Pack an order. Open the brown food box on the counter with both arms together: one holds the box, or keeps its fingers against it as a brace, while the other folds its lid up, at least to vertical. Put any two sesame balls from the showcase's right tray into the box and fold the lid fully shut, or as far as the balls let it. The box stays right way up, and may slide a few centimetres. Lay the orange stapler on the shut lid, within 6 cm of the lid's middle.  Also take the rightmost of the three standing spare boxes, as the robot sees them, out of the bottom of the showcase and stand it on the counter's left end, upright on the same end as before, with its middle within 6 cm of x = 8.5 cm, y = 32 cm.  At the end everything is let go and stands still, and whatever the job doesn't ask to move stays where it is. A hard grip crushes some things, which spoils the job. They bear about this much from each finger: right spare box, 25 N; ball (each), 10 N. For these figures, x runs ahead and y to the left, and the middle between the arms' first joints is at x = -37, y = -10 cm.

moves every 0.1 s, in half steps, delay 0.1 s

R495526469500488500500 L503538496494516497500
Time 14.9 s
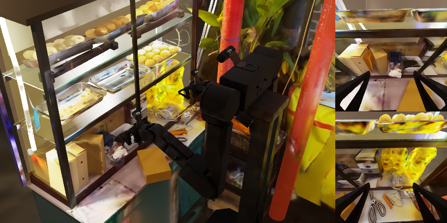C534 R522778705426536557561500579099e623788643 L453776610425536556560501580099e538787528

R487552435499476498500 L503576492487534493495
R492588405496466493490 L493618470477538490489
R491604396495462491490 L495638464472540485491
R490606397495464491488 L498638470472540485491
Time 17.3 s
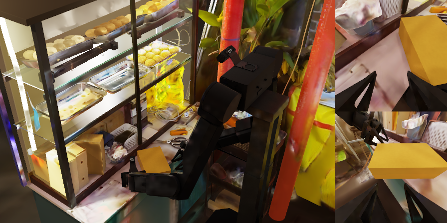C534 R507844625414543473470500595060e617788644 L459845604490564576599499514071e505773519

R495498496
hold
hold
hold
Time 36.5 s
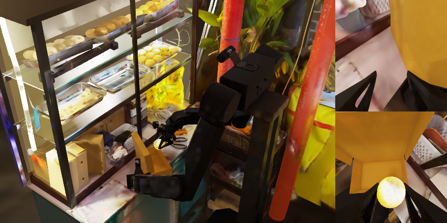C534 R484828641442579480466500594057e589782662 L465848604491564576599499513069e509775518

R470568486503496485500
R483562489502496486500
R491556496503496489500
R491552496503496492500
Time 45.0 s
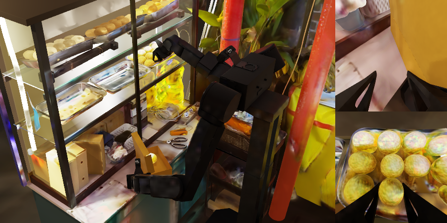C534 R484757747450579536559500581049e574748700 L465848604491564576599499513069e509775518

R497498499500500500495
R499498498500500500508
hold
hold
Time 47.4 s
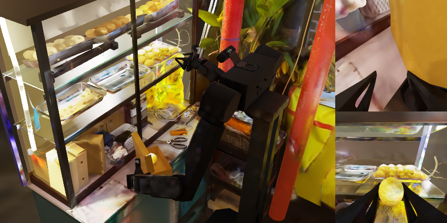C534 R517742719417496555555499583048e621778673 L465848604491564576599499513069e509775518

R503578370496470471500
R483590371496468466500e532506470
R483592371496470466500
R484596373492470468500
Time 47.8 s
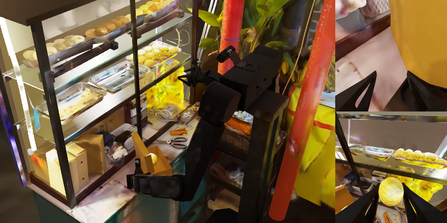C534 R515760696409519536535491593048e630779667 L465848604491564576599499513069e509775518

R479596369491468469500
R481596372492470468500
R480600375492470468500
R479606373491470466500
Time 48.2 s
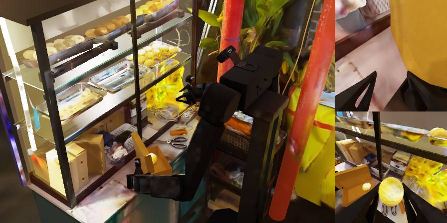C534 R510777670409540513511491599048e628781663 L465848604491564576599499513069e509775518

R481612377491472462500
R479608376492470463500
R477604377491470466500
R467600398496474471500
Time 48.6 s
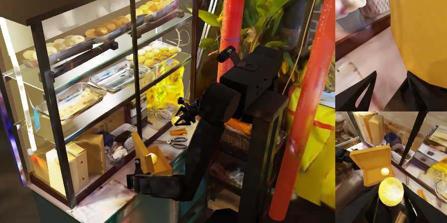C534 R508799645422562492487497599048e621784660 L465848604491564576599499513069e509775518

R460600410497476472500
R454600434501480475500
R450596451503484480500
R461580468506490486500
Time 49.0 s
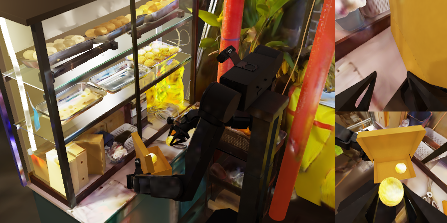C534 R499817631435573481472501596048e608786657 L465848604491564576599499513069e509775518

R472562476503492487500
R485534485501496493500
R491514496
R497502495
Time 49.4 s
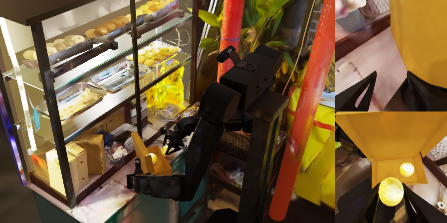C534 R496824628439577480469501595048e601786656 L465848604491564576599499513069e509775518

R497500495
R498500496
R497500495
R498500496
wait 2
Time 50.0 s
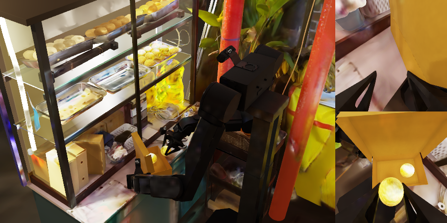C534 R496824628439577479469501595048e600786656 L465848604491564576599499513069e509775518

hold
R480524492502496495500
R460544483503494489500
R444554479506492486500
R444554479507492487500
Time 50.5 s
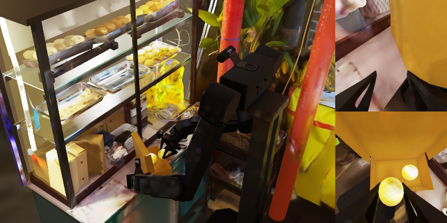C534 R489830625444580479466501594048e593785655 L465848604491564576599499513069e509775518

R462554488505494488500
R478550491502496490500
R485546497503496492500
R485542497503496494500
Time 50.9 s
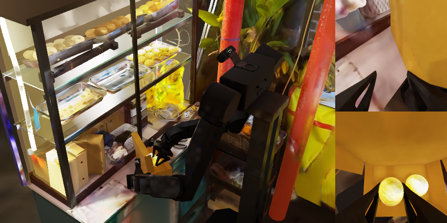C534 R483840622449584479463501593048e581783653 L465848604491564576599499513069e509775518

R485534497503496496500
R487532497503496496500e463484508
R492520502e473486514
R497508504
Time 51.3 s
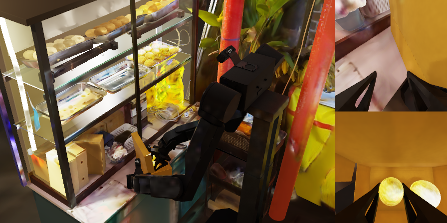C534 R481846621452585479460500592048e576781653 L465848604491564576599499513069e509775518

R496498502498500501514
R498500501497500499512
R499500503499500498507
R497498504
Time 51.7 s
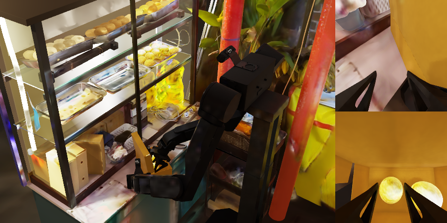C534 R481846621452585479460500592059e575781654 L465848604491564576599499513069e509775518

R496498502
hold
hold
hold
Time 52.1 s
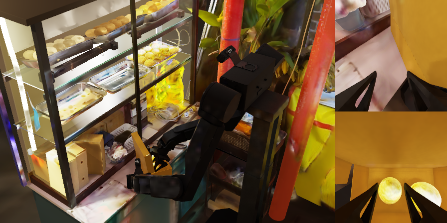C534 R480846621452585479460500592059e576781655 L465848604491564576599499513069e509775518

R512466510497504504500
R522432520497508506500
R533400533496508518500
R549400538492510520500
R546392541493508517495
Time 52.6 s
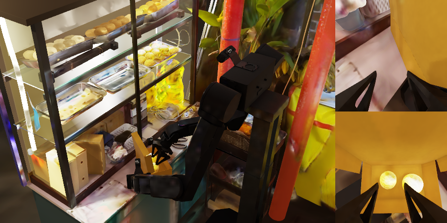C534 R487832627447582480464500593059e584782658 L465848604491564576599499513069e509775518

R532382540497506515495
R481366528502498504495
R448360518505490488495
R394372503509490491495
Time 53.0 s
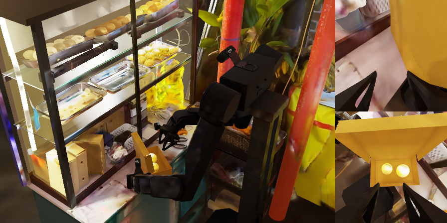C534 R490814632454587479463503593052e586780662 L465848604491564576599499513069e509775518

R367394486509494495495
R377464458504496487495
R387510455503500485495e369432473
R423556465504500487495e411446481
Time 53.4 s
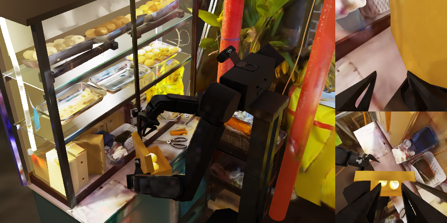C534 R463798626456588481461500592044e561770662 L465848604491564576599499513069e509775518

R457580482504500491495
R510576511503502492495
R549568524503502492495
R577548535500502500495 L511476474
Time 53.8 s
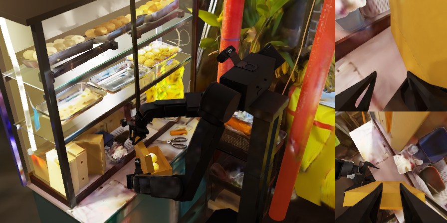C534 R459808625458589481460501592037e555766661 L465848604491564576599499513069e510774516

R595540541501500502495e595542550 L521452449
R603560543499500503495e604542548 L510438459506482508500
R602576544501500502495 L491442482510462515500
R581578526497500504495 L491432525518456518506
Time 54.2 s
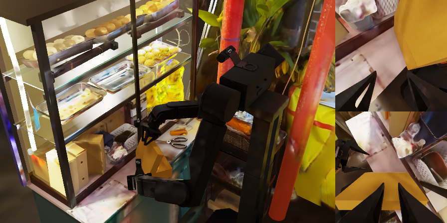C534 R476818634457588481462501592030e570773667 L464840596476563574596504527069e518775510

R559570514497498508495 L493430544519456515506
R542576512499500507495 L487430540519454515507
R537590510499500503495 L479432533518452518505
R533590512502500495495 L484436531517452516506
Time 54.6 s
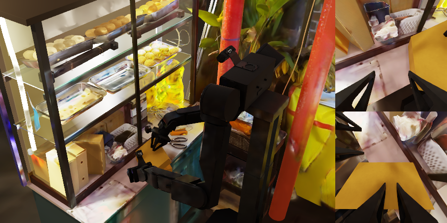C534 R482829635449583477460501592023e579776669 L459828603445550566580511559077e534782515

R529582512503502492495 L487440531516452514500
R515512515503502496495 L483438529516452514506
R510456520503500496495 L482440530516452514500
R525432552500514496500 L477438530517452516506
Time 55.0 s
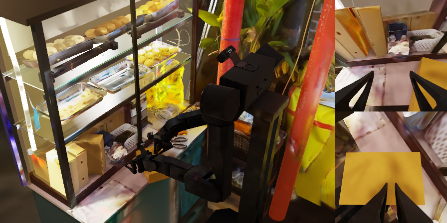C534 R486835637454586479460501592015e582777670 L456818606420539545553512584084e547788531

R539430584500530496500 L475436533517452516500
R561454606501540493513 L466438534517452516506
R578476599498542488513 L465450532517452516500e483502606
R581482600498544488519e582512502 L447478528511466508500e442498575
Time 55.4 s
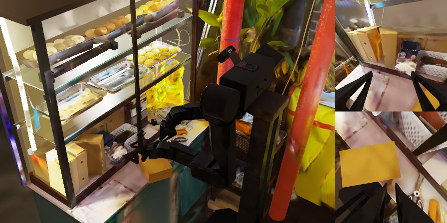C534 R496826656458590491485503599025e593777675 L450805609404523514516505599090e550790550

R575476605501544488512e575508502 L431494536504486503500
R575476605501544488517 L407502525499494503500
R575476610503544487512 L397516515
R574486608503546487518 L411524497495498498500e404484502
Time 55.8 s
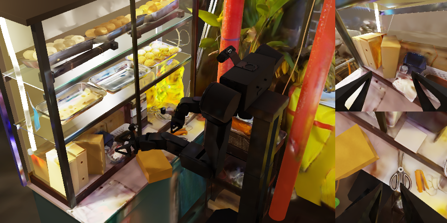C534 R510823677468595503517503598046e604777676 L435803617403520511511502599090e537788560

R568494602503546487513 L433524492495496496500e420484494
R542536568501526493508 L469516500493502499500
R514572545503508496500 L491510509
R512586523500504491500 L503508510
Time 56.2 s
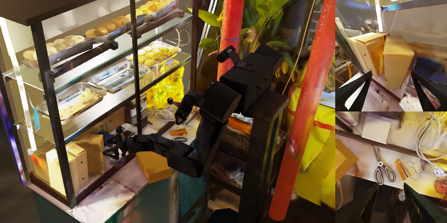C534 R517827692471595510536501593058e608777677 L426805614403521508509504600090e527787559

R506572512499504494500 L501508506
R495534498 L501508506
R497512499 L500504504e487498496
Le488498495
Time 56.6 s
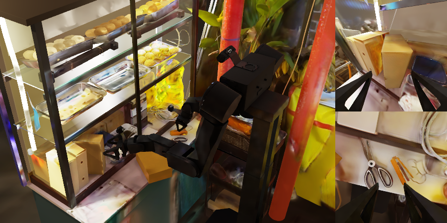C534 R518836693475596510537501593058e607777677 L427806615403523508509503600090e526787559

L496496502
L493496495
L495500496
L498500496
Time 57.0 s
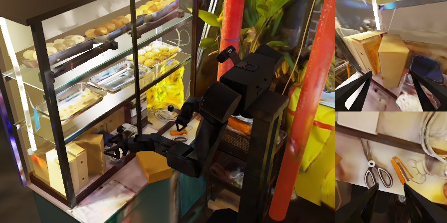C534 R518836693474596510537501593058e607777677 L426806616403522509510504599090e526786559

L500502496
hold
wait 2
R485494515500496500500
R472488528500492500500
